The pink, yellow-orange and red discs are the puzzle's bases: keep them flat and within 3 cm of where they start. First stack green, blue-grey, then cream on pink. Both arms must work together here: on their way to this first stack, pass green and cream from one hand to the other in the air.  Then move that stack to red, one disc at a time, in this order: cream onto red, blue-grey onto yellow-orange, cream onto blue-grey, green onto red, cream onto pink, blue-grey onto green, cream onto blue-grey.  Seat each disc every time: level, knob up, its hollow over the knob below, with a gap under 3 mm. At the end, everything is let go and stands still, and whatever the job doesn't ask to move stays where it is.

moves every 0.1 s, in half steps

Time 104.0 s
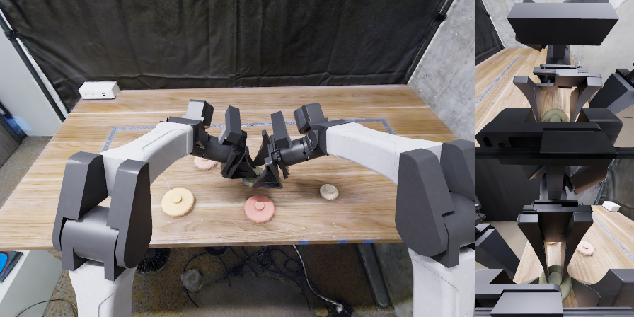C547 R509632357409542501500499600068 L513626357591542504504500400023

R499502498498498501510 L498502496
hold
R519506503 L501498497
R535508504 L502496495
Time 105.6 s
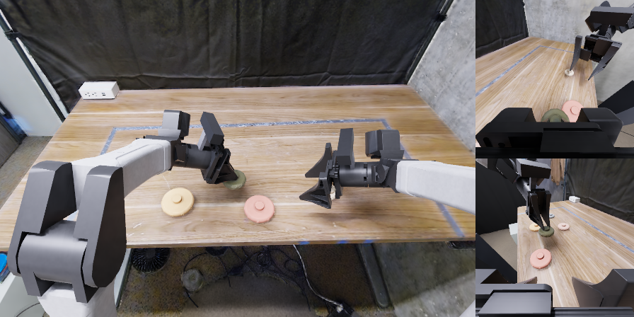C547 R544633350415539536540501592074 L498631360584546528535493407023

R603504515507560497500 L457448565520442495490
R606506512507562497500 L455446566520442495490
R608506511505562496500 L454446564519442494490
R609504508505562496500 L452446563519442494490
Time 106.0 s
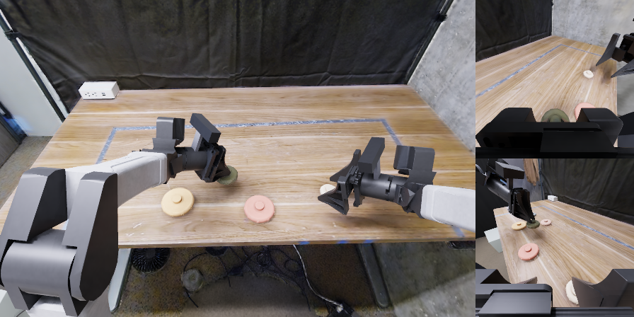C547 R559634349428539558562499578074 L493633366573547549558495419023

R607508509505562496500 L448446560519442494490
R604516506505562498500 L447446559519442494490
R573540511505554498500 L447444559520440495490
R548560518504546498500 L447444557520440495490
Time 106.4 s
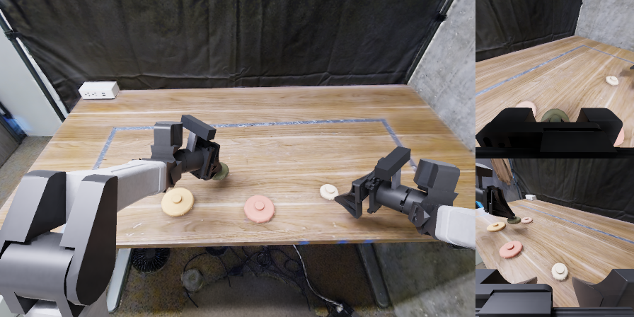C547 R571638348445538574580498561074 L486635372557548567577497437023

R521558523504534498500 L448444554520440495490
R507554525503524497500 L451444553519442494490
R506532519504518498500 L450448551519442494490
R511514515505514498500 L455454551517444494490
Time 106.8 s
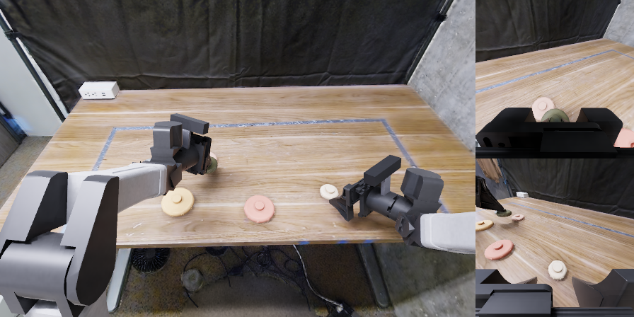C547 R570644351450538578583496555074 L477634378535547581592500460023

R516510506504514498500 L463468545517450494490
R515514500499512498500 L472482541515460493490
R514520496496512500500 L480492538513468494490
R513522494496510500500 L483496532511474495490
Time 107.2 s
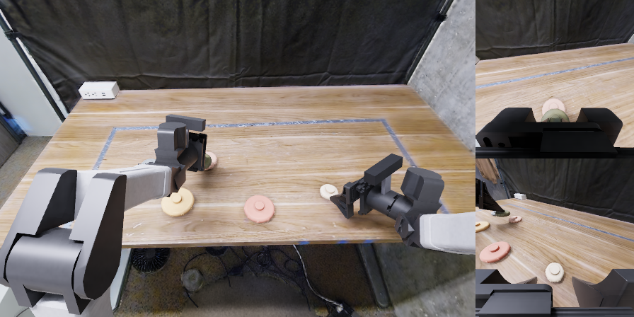C547 R571643352452536580585494553074 L472636381519546587598502478023

R510520493496508500500 L491486528511482495490
R507514497496506500500 L499476527515488493490
R504506500 L505472526515494493490
L508474527515496493490
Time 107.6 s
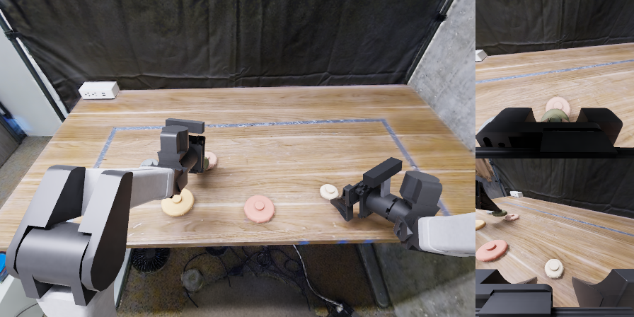C547 R572646351455538581586496550074 L470639382513546588599502484023

L510480526515498493490
L511480526515498493490
L511474524515498493490
L512466521515500493490
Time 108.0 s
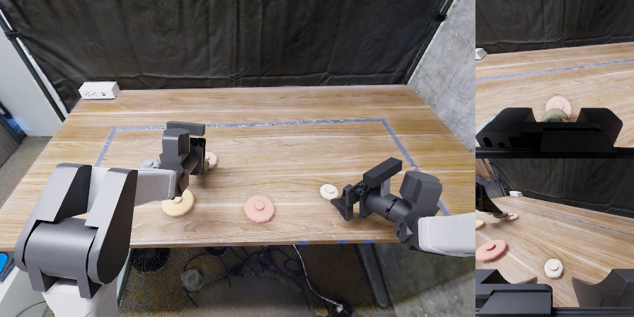C547 R572646351455538581586496550074 L470641383513546588599502485023

L511462519515500493490
L511464519513500494490
L510466517513500494490
L509468516511500495490
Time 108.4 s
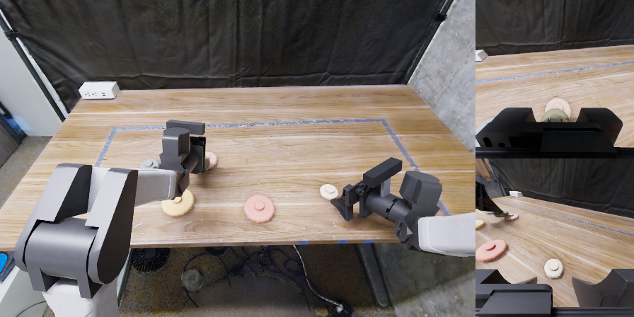C547 R572646351455538581586496550074 L471640384513544589599501485023

L508472514509500496490
L505478511505500498490
L502484505
L501492502
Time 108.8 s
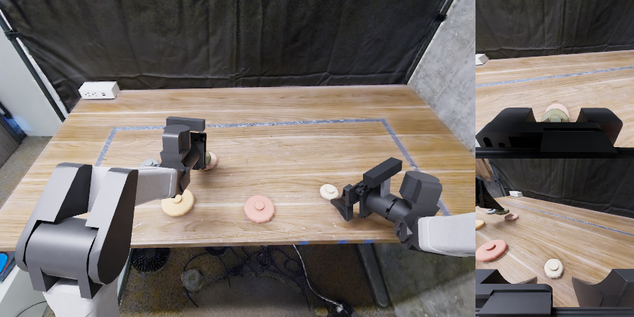C547 R572646351455538581586496550074 L472637386513541590599500485023

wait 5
L501500506
L505502515502502499490
L509504525
L510514526
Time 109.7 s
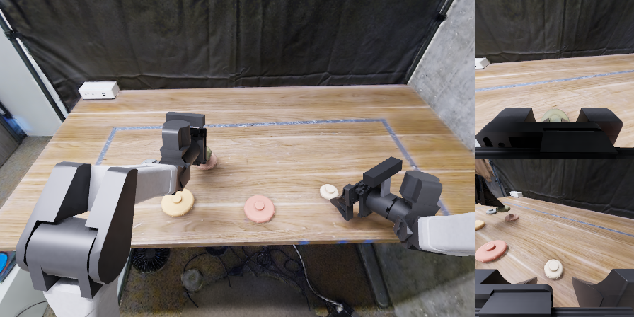C547 R572645351455538581586495550074 L472634389514538592599500485023

L506526519
L506536513
L504538509494500501490
L504536514
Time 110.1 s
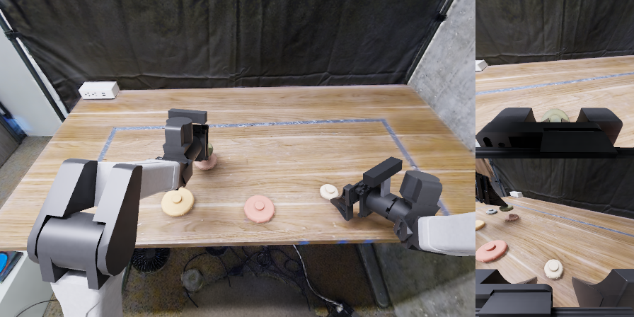C547 R572645351455538581586495550074 L473634392514537592599500485023

L504534509
L503538507494500501490
L502542504492500501490
L501544502492500501490
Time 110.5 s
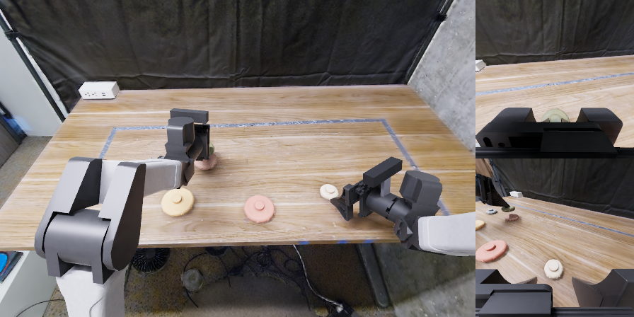C547 R572645351455538581586495550074 L474635393514537592599500484023

L500540500492500501490
L501534497494500501490
L499530498
L499528498
